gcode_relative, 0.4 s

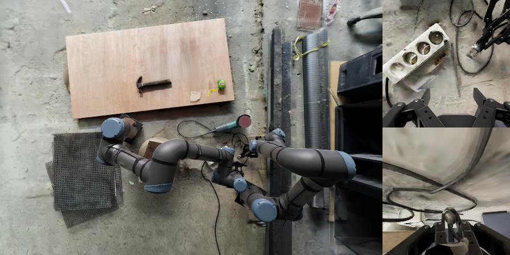R 226 -352 21, -76 29 -59, -35 -94 -1, 24. L 87 -301 79, 10 -1 -100, 36 -93 5, 87. Camera 181 68 1331, 3 2 -100, 47 -88 -1

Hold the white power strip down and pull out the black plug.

T1 G91 G1 X0.3 Y0.4 Z-0.1 A0.0 B0.0 C0.0 S0.2
T2 G91 G1 X-0.7 Y-1.9 Z-0.6 A0.1 B0.2 C0.8 S87.6
